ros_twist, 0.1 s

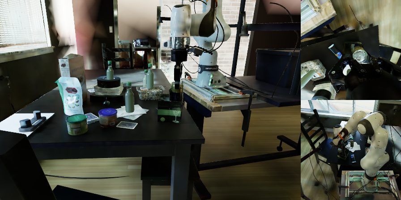R 329 327 180, 0 0 -100, 42 91 0, 54. Camera 649 1162 402, -21 -93 -32, -98 22 0

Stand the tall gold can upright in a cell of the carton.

twist: {linear: {x: 0.001, y: 0.004, z: -0.053}, angular: {x: 0.00, y: 0.00, z: 0.00}}
gripper: {position: 0.014}
